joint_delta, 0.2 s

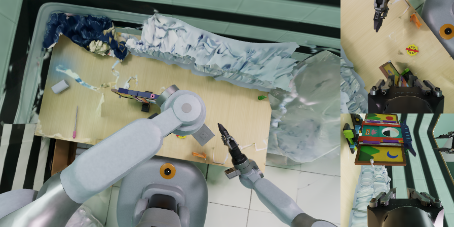R joints -154 -31 53 98 -8 -5 74, 501 -207 184, 77 62 14, -12 -8 99, 25. L joints 113 82 -84 -74 -51 8 75, 511 -27 330, 3 -7 -100, -77 63 -7, 34. Camera 473 15 987, 6 2 -100, 15 -99 -1

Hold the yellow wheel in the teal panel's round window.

R500500500500500500500501 L582497479471571521477501
